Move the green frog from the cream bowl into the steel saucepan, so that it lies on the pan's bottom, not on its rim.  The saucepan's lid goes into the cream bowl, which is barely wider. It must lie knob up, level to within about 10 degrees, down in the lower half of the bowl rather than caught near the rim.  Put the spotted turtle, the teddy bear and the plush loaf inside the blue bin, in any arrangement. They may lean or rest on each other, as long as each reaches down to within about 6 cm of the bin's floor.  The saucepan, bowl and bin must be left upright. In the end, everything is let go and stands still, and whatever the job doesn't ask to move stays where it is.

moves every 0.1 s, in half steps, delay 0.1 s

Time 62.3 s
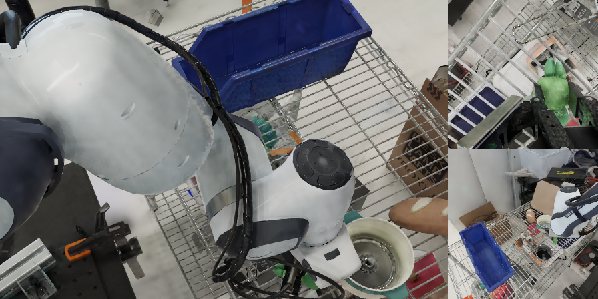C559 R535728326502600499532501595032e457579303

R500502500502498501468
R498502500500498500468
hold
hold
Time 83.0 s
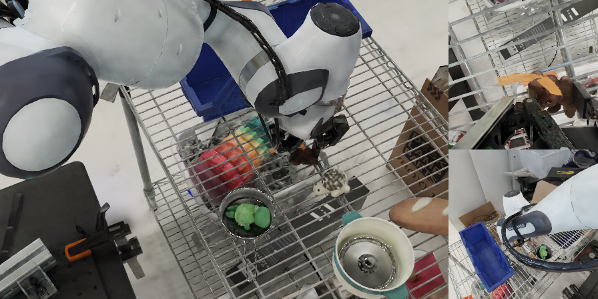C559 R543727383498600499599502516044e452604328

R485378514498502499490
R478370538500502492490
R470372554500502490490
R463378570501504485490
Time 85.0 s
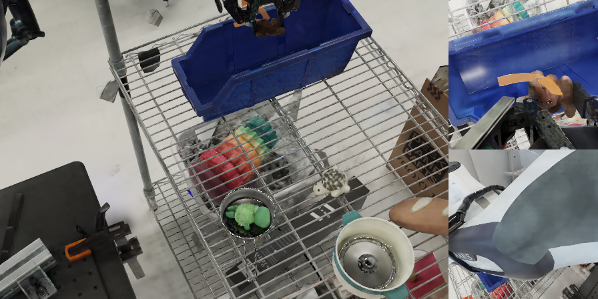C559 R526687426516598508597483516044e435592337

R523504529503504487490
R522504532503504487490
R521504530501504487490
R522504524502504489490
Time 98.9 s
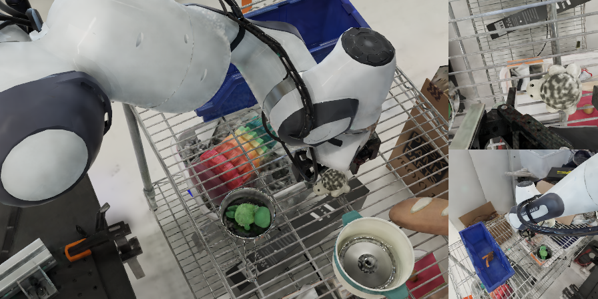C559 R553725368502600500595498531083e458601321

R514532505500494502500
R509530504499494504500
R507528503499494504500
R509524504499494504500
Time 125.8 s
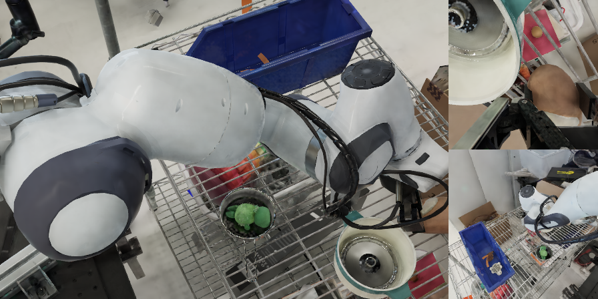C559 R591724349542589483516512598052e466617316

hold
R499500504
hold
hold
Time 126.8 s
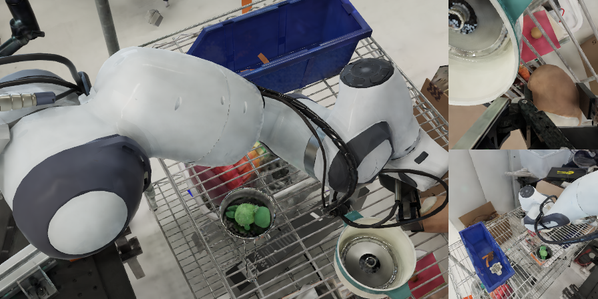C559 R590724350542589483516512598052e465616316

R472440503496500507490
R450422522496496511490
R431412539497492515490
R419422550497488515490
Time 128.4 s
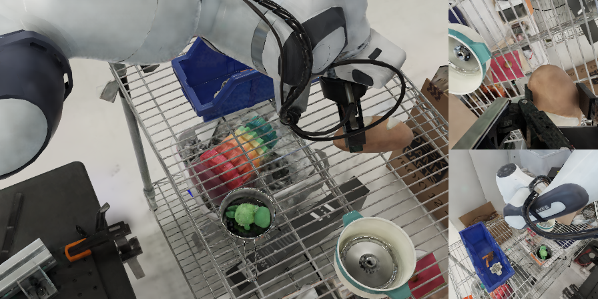C559 R559698375526596487495515599052e452588320

R447466537502492510490
R441462545503490512490
R453468534502492510490
R451466536502492510490
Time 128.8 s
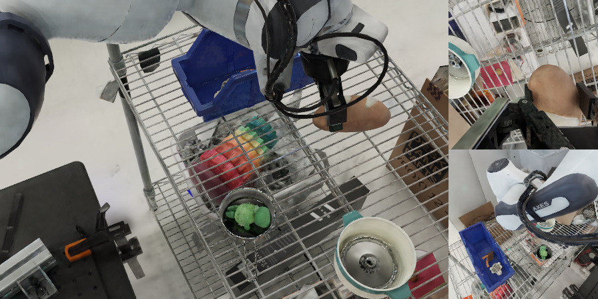C559 R550693382522597489489514598052e448584321

R450464539502492510490
R443462544502490510490
R457468535502494508490
R455468535502494508490
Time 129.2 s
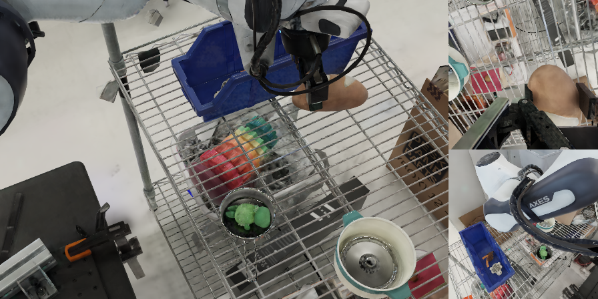C559 R540687390518598491482513598051e445581321

R451466538502492510490
R447464543503490512490
R459468536502494510490
R458466539502494510490
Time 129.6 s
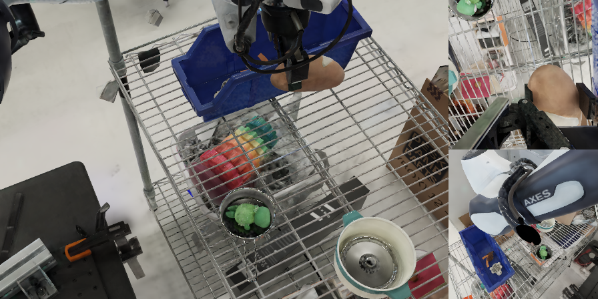C559 R532684395513599492477511597051e443578321

R459466545504492509490
R453464552504490509490
R469470542504494507490
R466476549504494507490
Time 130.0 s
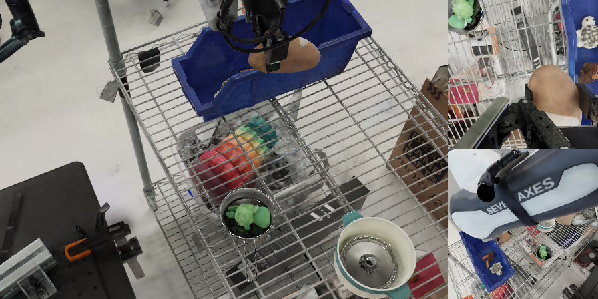C559 R523679402509599493471509595051e440576321

R464482556506492507490
R461486561506492509490
R475490549506494507490
R482496545505496505490
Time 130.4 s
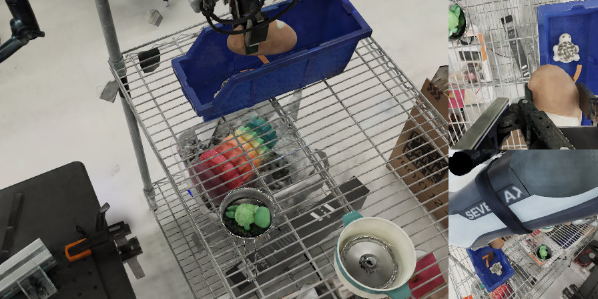C559 R514677409505600496465506594051e438576322

R491502541505496505490
R495506538505498503490
R497506538505498503490
R502508536
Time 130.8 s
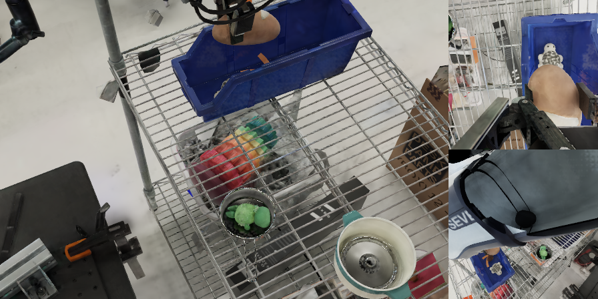C559 R508677414502600497461503592051e437576323

R506510534503500503490
R515510527
R518512524
R519512526504502501490
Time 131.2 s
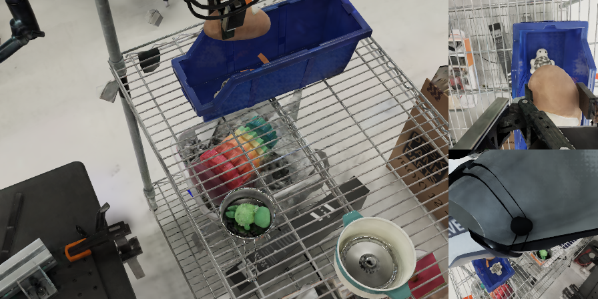C559 R505677416501600498459502591051e437576324

R517514529
R514514532504502501490
R517512529
R522512526
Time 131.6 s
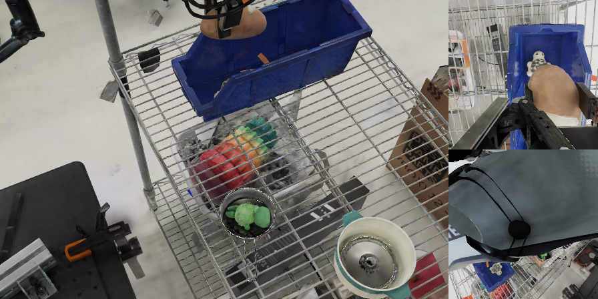C559 R503677417500600498458502591051e437576324

R526510523
R530510522
R529508520
R529506520
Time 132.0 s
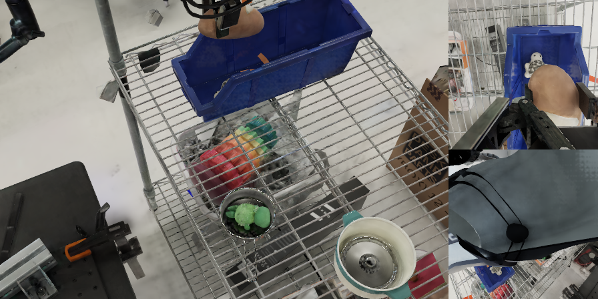C559 R503678418500600498458501591051e437577324

R528500516
R524492513
R514486509
R505486503
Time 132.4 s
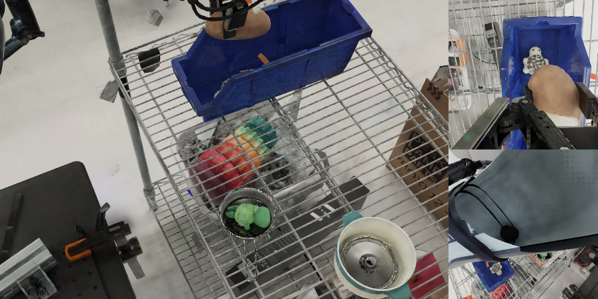C559 R506680420500600500460500592051e439580326

R498490499
R495496495
R495500495
R495500495
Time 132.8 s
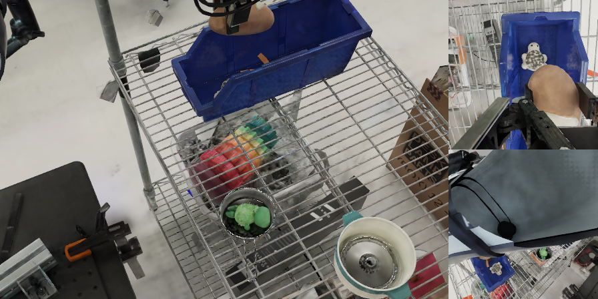C559 R507679421500600500460500592051e439580326

R495500495
R495500495
R495500495
R495500497
R495500497
R495500497
R495500497
R497498497
R497496497
R499496496
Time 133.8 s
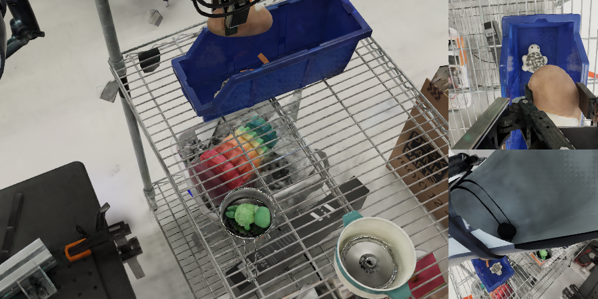C559 R507679420500600500460500592051e439580326

R500496498
hold
hold
hold
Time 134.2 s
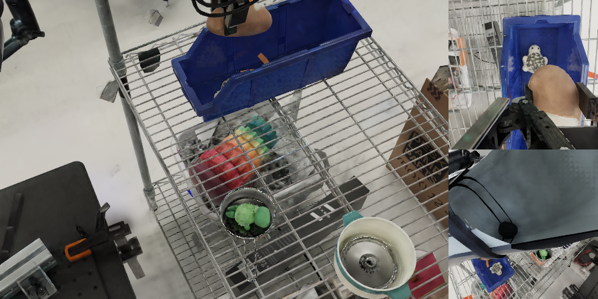C559 R506679420500600500460500592051e438580326

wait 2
R505508503
R506516507
R509538512502500501490
R512558518
R515584519503500503490
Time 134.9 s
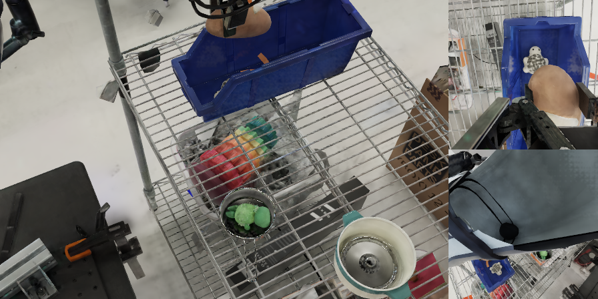C559 R506680420500600499460500592051e439580326

R515604519
R514590517503500503490
R514586517
R514572517
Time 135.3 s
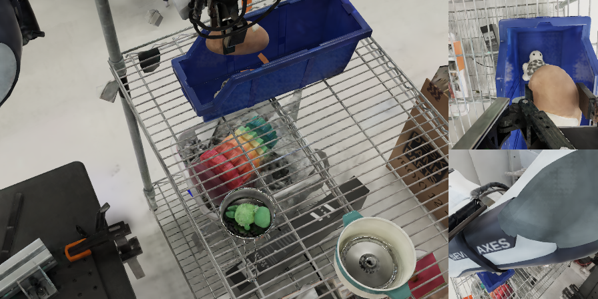C559 R506692420498600499460500592051e440585328

R515564519
R515548519
R517544519
R517538519
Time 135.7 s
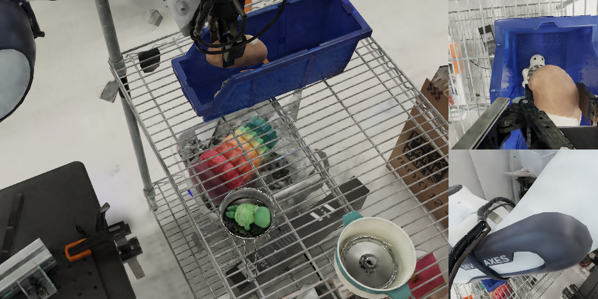C559 R506700420498600499460500592051e442588330

R517536519
R517536519
R514532515501498504490
R511530510
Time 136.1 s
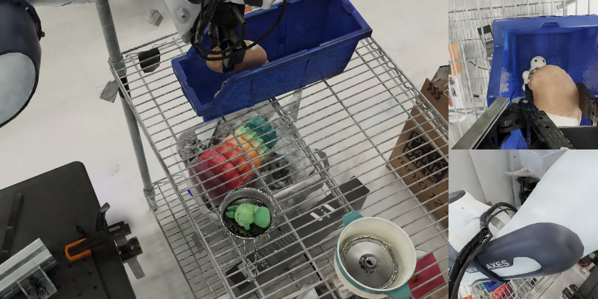C559 R506703420498600499460500592051e442590330

R508526508499498504490
R506524507497498505490
R508518506
R508516508
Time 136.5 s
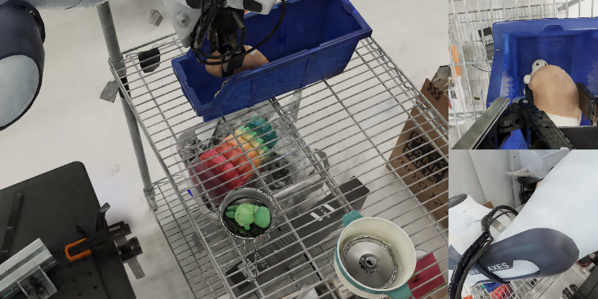C559 R505705419497600498460501592051e442591331

R511512512499498504520
R511512512501498504520
R511512512501498504520
R511512512501498504514
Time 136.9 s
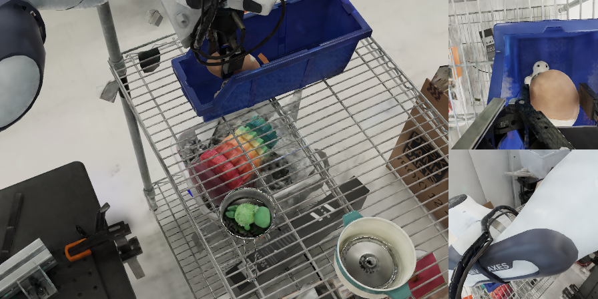C559 R505706419497600497461501592061e442591331

R511510514500498502505
R514502515
R512494518
R510488514
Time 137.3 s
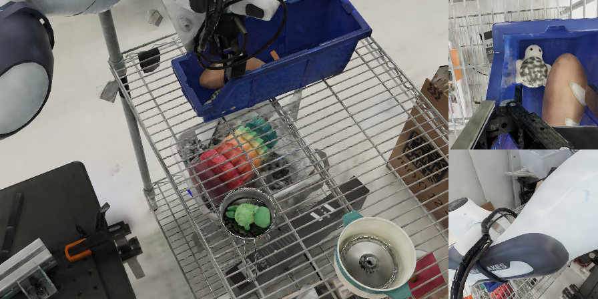C559 R505708419495600496460502592071e443594332

R504488507
R499492502
R496496501
R496498499
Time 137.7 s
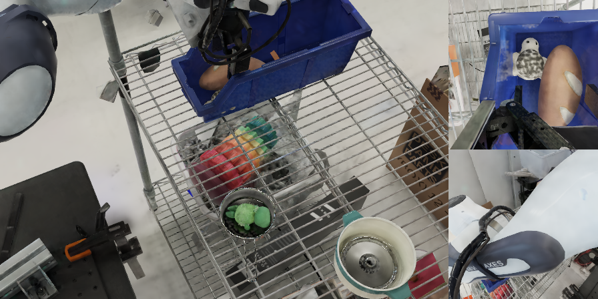C559 R507707420496600497460501592071e444595332

R495500497
R495500497
R495500497
R497500497
R497500497
R499500496
R499500496
R497500497
R497500497
R497498497
hold
R500496498
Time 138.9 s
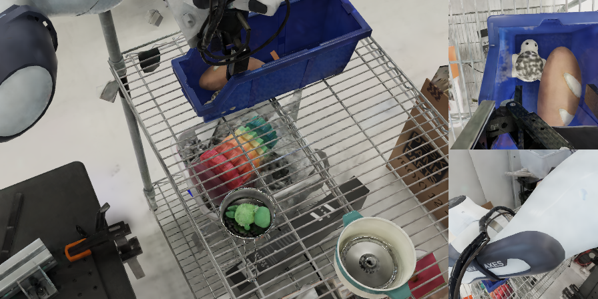C559 R506707420495600497460501592071e444595332

R500496498
R497488497
R496482493499500502500
R493460487
R488442482495500505500
R482416477495500503500
R479398474
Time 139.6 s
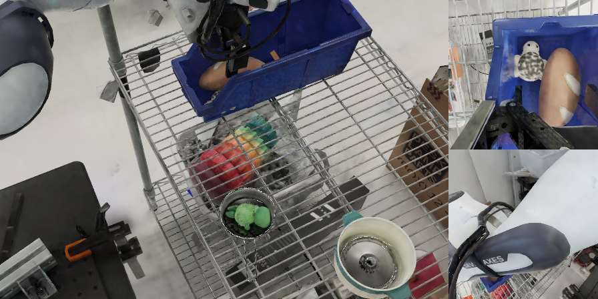C559 R506703419494600496460501592071e443592331

R471388464499500502510
R464384451499500502510
R458392444499500502514
R455402441499500502505
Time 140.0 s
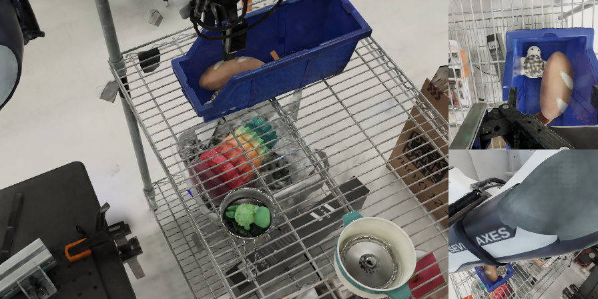C559 R503688416494600495459502591081e440583327

R465424457502500500507
R479442474505500497500
R489468486505500497500
R495486495
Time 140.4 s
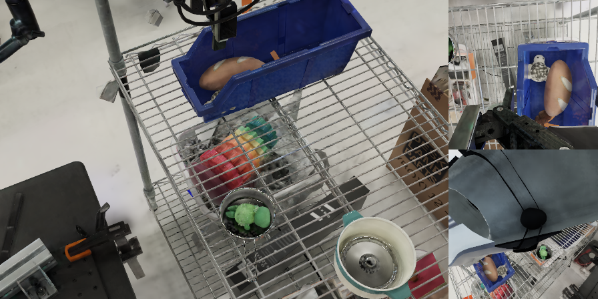C559 R499675410495600496459502591088e435572321

hold
R503504503
R505504505
R506500507
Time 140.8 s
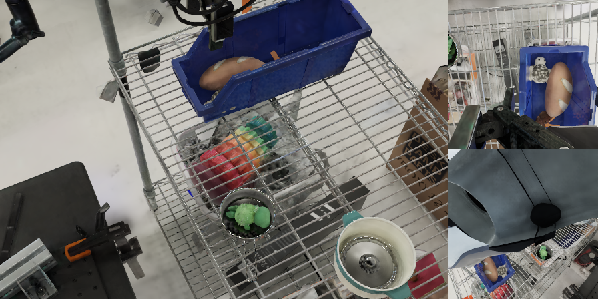C559 R498675409495600496459502591088e434570319

R505498505
R503496503
hold
hold
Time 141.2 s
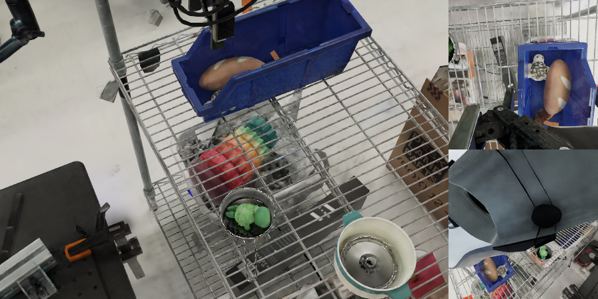C559 R499675410496600497460501591088e434570319

hold
hold
hold
hold
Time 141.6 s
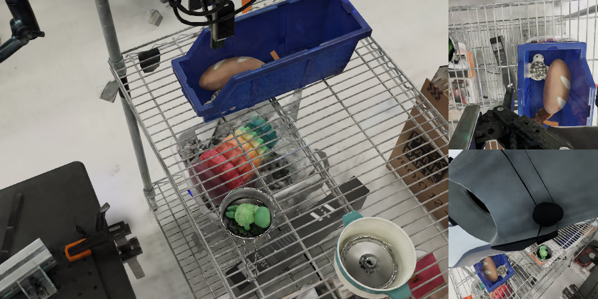C559 R499674410496600498460500591088e434570319

hold
hold
hold
hold
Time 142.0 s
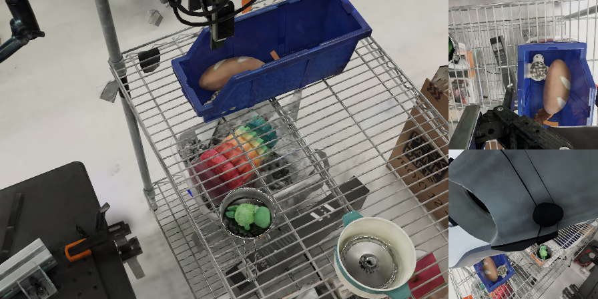C559 R499674410496600498459500591088e434570319

hold
hold
hold
hold
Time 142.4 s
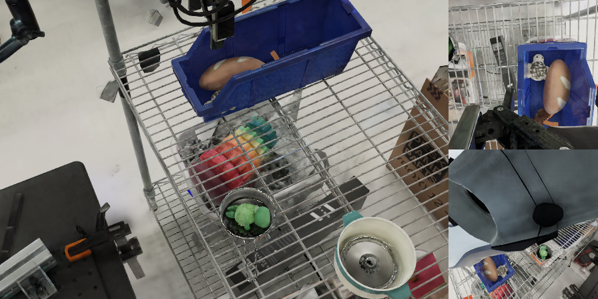C559 R499674410496600498459500591088e434570319

hold
hold
hold
hold
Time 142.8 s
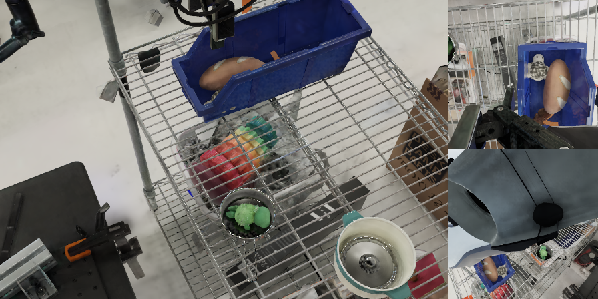C559 R499674410496600498459500591088e434570319

done
